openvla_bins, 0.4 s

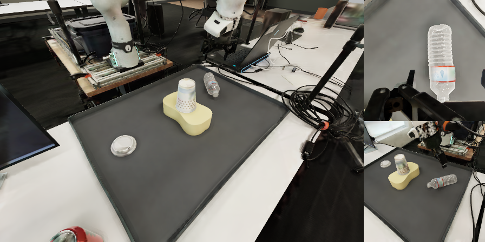R 154 -290 696, -2 38 92, 100 -1 3, 89. Camera 473, 1 -70 -72

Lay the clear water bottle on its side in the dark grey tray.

128 128 128 128 128 128 255
